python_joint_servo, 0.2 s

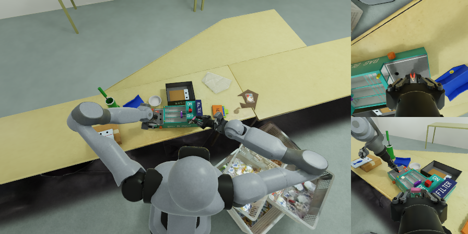R joints 19 21 -64 126 83 -27 1, 449 -43 199, 48 65 -58, 80 -60 -1, 30. L joints 119 47 -56 -108 39 -12 27, 511 240 61, 39 -4 -92, 11 99 1, 16. Camera -95 41 1249, 46 3 -89, 6 -100 0
right.servo_j([0.331, 0.372, -1.110, 2.198, 1.450, -0.477, 0.026])
right.gripper.move(0.030)
left.servo_j([2.076, 0.823, -0.970, -1.890, 0.684, -0.210, 0.471])
left.gripper.move(0.016)

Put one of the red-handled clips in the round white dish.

right.gripper.move(0.000)
left.servo_j([2.053, 0.818, -0.971, -1.895, 0.675, -0.230, 0.475])
left.gripper.move(0.010)
